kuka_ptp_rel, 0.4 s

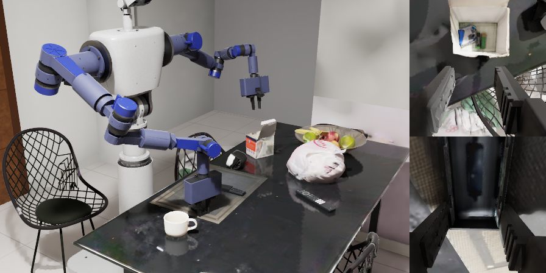R joints -26 85 -3 -63 69 74 -100, 463 -124 15, 0 1 -100, 31 95 1, 33. L joints 77 26 -77 -123 -67 93 -10, 310 568 240, 18 -9 -98, -43 -90 0, 29. Camera 1347 -1410 891, -53 78 -34, 83 56 0

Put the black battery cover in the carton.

R: PTP_REL {A1 3.79, A2 -1.71, A3 0.85, A4 -5.32, A5 2.31, A6 3.68, A7 2.37}
R: GRIP(0.0)
L: GRIP(29.9)
